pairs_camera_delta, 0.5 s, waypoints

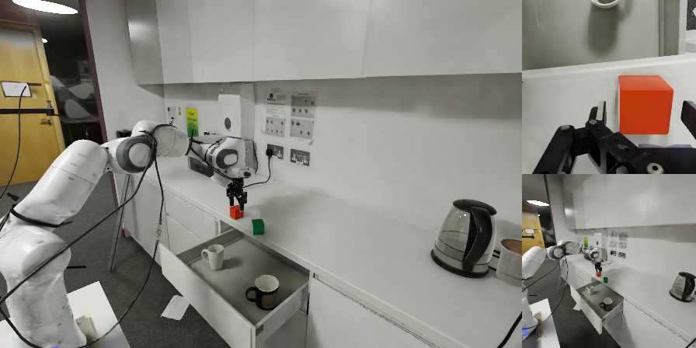R -118 164 1231, -1 95 30, -64 -24 73, 76. Camera 578, 1 -95 -30

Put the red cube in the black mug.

position x=-1 y=+0 z=+0 rotation rx=-0.1 ry=+0.1 rz=+0.5 grip=-4
